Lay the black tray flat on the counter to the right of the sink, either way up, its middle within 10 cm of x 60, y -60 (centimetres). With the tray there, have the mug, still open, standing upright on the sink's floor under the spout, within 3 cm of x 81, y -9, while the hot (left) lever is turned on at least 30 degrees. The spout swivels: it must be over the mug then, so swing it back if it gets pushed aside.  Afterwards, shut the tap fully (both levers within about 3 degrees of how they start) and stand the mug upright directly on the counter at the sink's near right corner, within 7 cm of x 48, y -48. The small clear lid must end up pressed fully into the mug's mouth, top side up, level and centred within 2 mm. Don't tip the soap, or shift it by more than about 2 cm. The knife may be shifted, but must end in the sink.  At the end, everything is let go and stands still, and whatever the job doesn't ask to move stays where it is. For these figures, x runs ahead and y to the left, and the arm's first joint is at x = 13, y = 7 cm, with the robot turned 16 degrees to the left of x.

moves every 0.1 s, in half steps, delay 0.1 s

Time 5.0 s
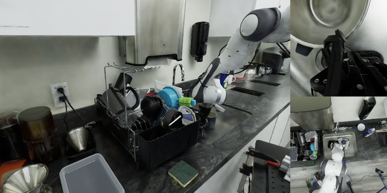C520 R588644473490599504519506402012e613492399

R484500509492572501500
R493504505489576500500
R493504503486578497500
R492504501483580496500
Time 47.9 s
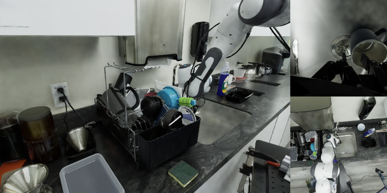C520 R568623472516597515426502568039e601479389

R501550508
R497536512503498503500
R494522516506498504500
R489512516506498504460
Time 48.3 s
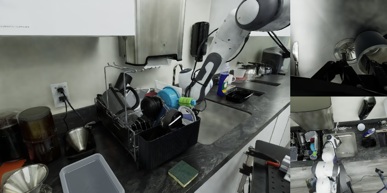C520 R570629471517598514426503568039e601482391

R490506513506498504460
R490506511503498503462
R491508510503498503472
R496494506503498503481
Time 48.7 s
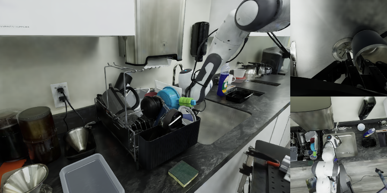C520 R570629472516597515426502567015e601483391

R500480500501500502490
R502468495501500502493
R502456490500500500493
R502458488498500501493
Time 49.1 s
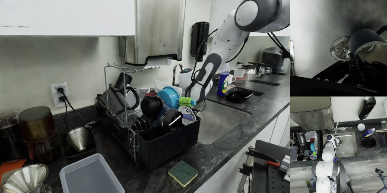C520 R569628473516597517426500567006e600483391

R503462488
R504466485
R506470484
R506472484
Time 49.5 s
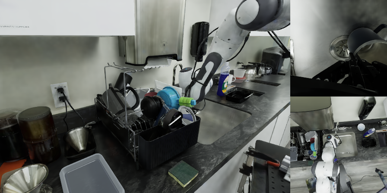C520 R569627474515597517426500567006e601482390

R504470485
R505472487
R504478489
R503488492
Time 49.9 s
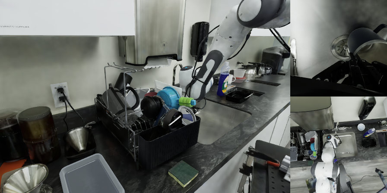C520 R569624472516597517426500567006e601480389

R502498495
R502506499
R501508502
R497508503
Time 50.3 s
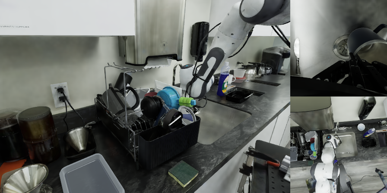C520 R570622471516597516426501567006e602478389

R495506504
R493506505
R495506504
R496506506
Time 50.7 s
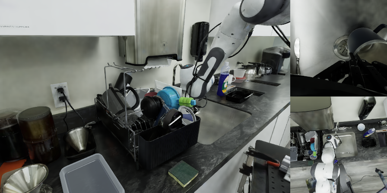C520 R570622471516598516426501567006e602478389

R496506506
R496506506
R496504506
R498504505
R498502505
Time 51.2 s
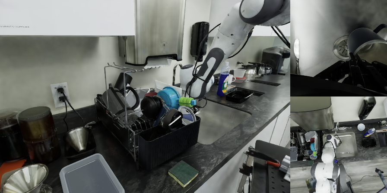C520 R570623471515598515426501567006e602478389

hold
hold
hold
hold
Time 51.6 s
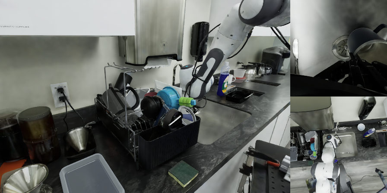C520 R570623472515598516426501567006e602478389

hold
R523484492
R544470485502502499494
R586440472502506499494
R621412458500508500494
R648392455501510502494
R664384455501512502494
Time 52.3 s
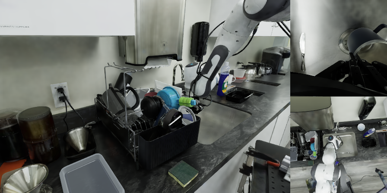C520 R580619471517597515428502570006e606473387

R668386460502514504494
R668394464502514504494
R662402471502514504494
R660406477502514504494
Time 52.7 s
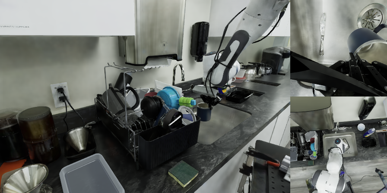C520 R606604470518597514434502575006e618461381

R656412478501514502494
R655416481501516502494
R652428478498514501494
R649438477498514501494
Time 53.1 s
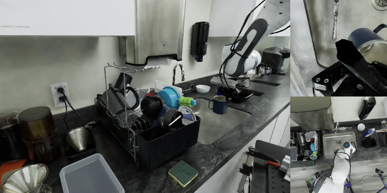C520 R631593471518597514440500580006e628454375

R644454475498512501494
R641466474498512501494
R637480474498512501494
R635488474498510501494
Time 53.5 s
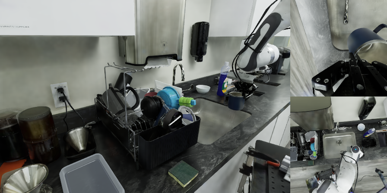C520 R654587471519597512446500584006e636451372

R632494478500510500494
R633496484500508500494
R627502491502508499494
R621508498502508499494
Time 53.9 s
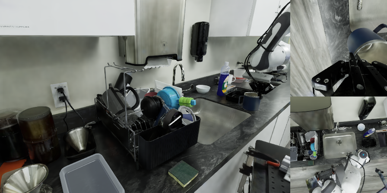C520 R675587467520598510450501587006e642452371

R589522503502506499494
R558532508
R526538510
R507540512
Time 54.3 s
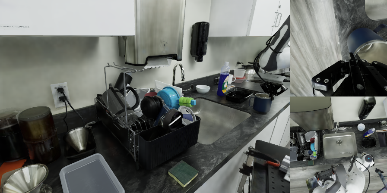C520 R689589465520598509453502588006e646453373

R503528512
R501524506
R499522503
R500522500
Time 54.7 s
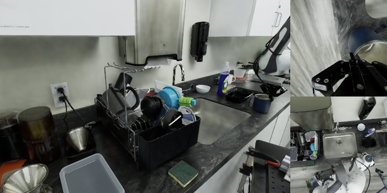C520 R690591467520597510453501588006e647455375

R500522500501500502533
R500520500501500502533
R499520498500500500533
R500510500500500500524
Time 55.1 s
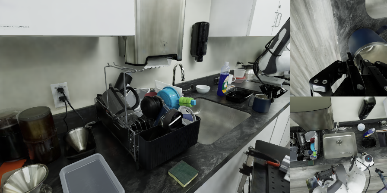C520 R690593467520598510453501588020e647456375

R503498501502500499516
R503490503502500499507
R503488501
R501490497
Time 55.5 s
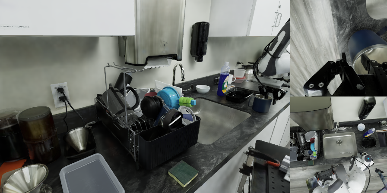C520 R690594467520597510453500588040e648457377

R499492494
R499494494
R498494494
R498494494
R497496493
R497498493
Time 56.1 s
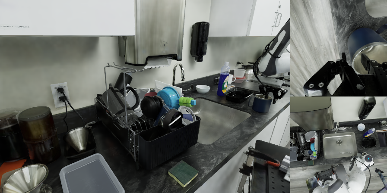C520 R690593468520597511453500588040e648457376

R497500493
R497500493
R498500496
hold
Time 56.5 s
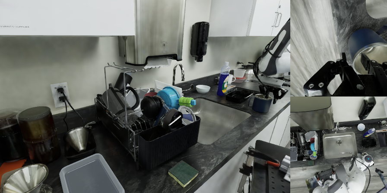C520 R690593467520597511453500588040e648456376

hold
hold
R497478497
R491456495
R472426486498498501500
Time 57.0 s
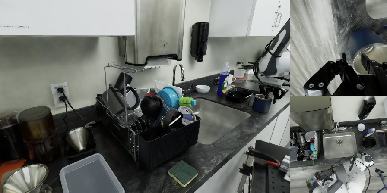C520 R690592467520597511453500588040e647455375

R454404479498494501500
R403396463498478501500
R360396449498466501500
R328402435498456501500
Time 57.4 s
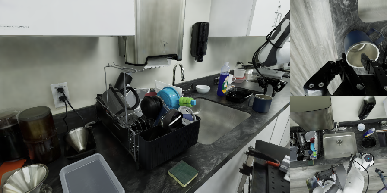C520 R682580466519597512448500585040e644449366

R314404428497450499500
R315408419499446498500
R321412414499446498500
R327418407502442499500
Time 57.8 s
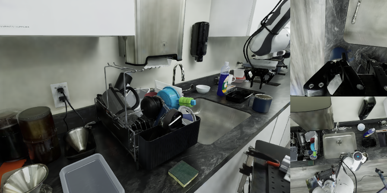C520 R654566458516597516428500570040e637440348

R329422402502442499500
R328426394503440501494
R328428389501438502494
R328430385502434504492
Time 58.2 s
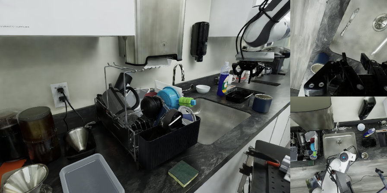C520 R627555445513597521410502544036e632437328

R328432385503434503500
R327432383503432503494
R325434384503432503500
R325434384502432504493
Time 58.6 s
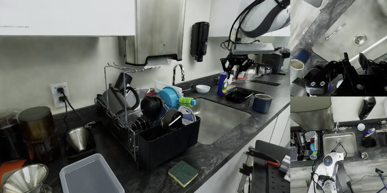C520 R601546429507596526401504511029e635438309

R324434386502432504500
R324438386502432506494
R323444389502432506500
R323454389501434506500
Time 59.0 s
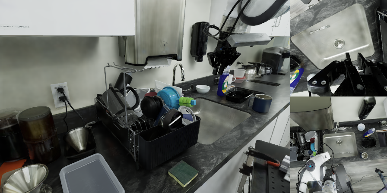C520 R575537412498595530403505477022e643441299

R322462390501434506500
R321472392501434506500
R317480394501434508500
R313492396502434510500
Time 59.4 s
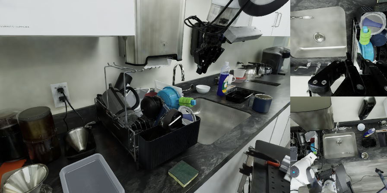C520 R552532395488594532416507446021e648442299

R308502398502436510500
R313514405502440510500
R318522411500444511500
R337540431500454511500
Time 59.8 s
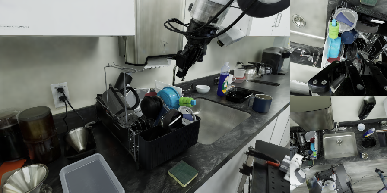C520 R529532379476592531437509423021e646440304

R353556448501464513500
R375572469503474512500
R388582479501482513500
R408570490498492512500
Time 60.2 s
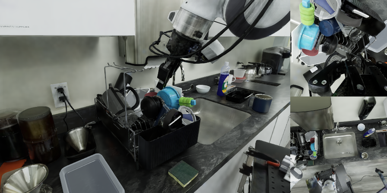C520 R513540370467590529452511413021e635438312

R424556496496496511500
R439530500495500509500
R451510502495500509500
R460496502495502509500
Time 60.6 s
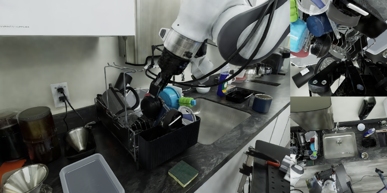C520 R506549369464589529455511411021e626437318

R463492501497502508500
R468492501496502506500
R468494501496502506500
R473496503496502506500
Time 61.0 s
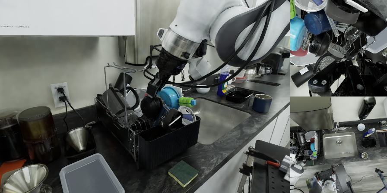C520 R505548369463588529455510411021e625437319

R481500502
R489502500
R496502500
hold
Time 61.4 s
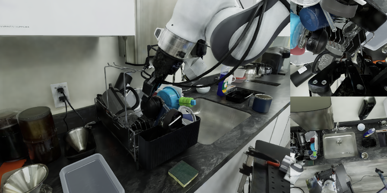C520 R501548369461588528454508412021e623437321

hold
R504498498
R504498500
R504498500
R504498500
R504498500
R504498500
R504498500
R499516507
R495532513
R486554519501502502500
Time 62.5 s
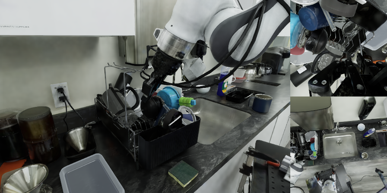C520 R501549369461588529454509412021e622437322

R480574520
R474584520495502504500
R466584521493504505500
R462578519492508501500
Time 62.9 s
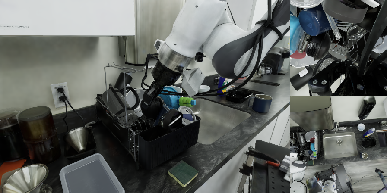C520 R502557373461586532453512413021e617438329

R463574516491512500500
R470570515493516494500
R479568516496520491500
R483564512497520488500
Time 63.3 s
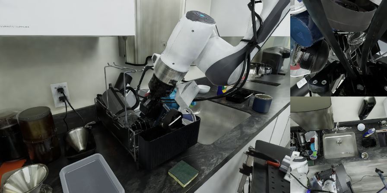C520 R499567375463587532448509415021e610441341

R486562508497520488500
R489558509497518488500
R491556510496514486500
R491552510498512486500
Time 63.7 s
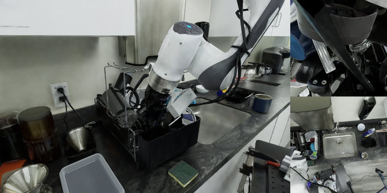C520 R499575376470589533441510420021e605444346

R492548508499510487500
R493538503498508490500
R494528501499504492500
R494520501499504494500
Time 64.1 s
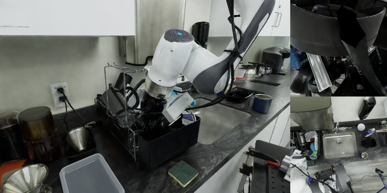C520 R499579378475591533438511422021e602447350

R496514502499502494500
R497512499
R497514499
R498512496
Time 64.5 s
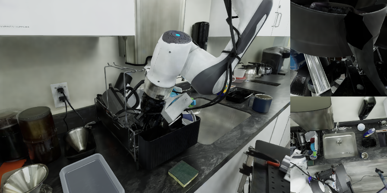C520 R498580378476591534438512423021e602447351

R498510496
R500506500
R499502503
hold
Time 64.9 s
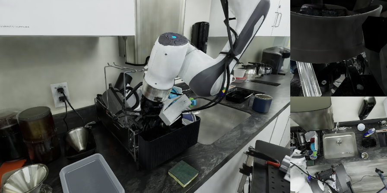C520 R498582377478592533437513423021e600448351

hold
hold
hold
hold
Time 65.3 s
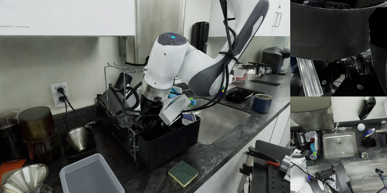C520 R498582378478592533438513423021e600448351

R502506499500502500500
R503514501499504498500
R503520501498506496500
R499526503498506494500
R496526502498508494500
R496528502498508494500
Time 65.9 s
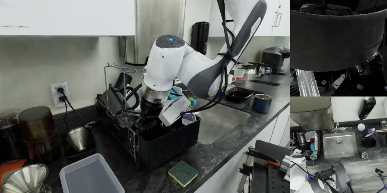C520 R499584378480592533437514424021e599449352

R498522501498506496500
R498516501
R497508503
R497502503
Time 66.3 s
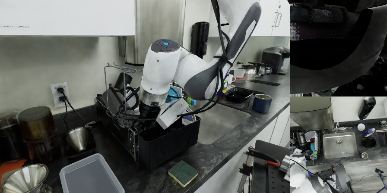C520 R498587378483593533436515425021e597451354

R498500501500502500479
R498500501500502500479
R500502500500502500481
R505502507500502500490
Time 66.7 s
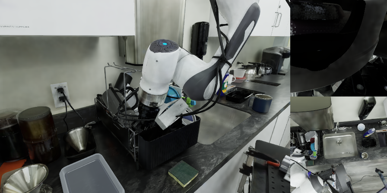C520 R498587378483593533436515425009e597451354

R507492506503502501491
R509482505503502503491
R511470504505502502491
R514460503508502503491
R516448502511502504491
R519438503513502505491
R518432501511502506491
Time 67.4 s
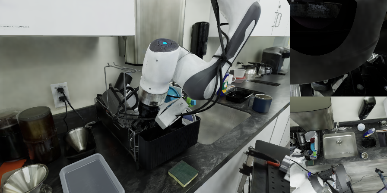C520 R498586378483593534435516425009e597450353

R518432497512502508491
R520436496512500508491
R521438498511500510491
R518436501512500512491
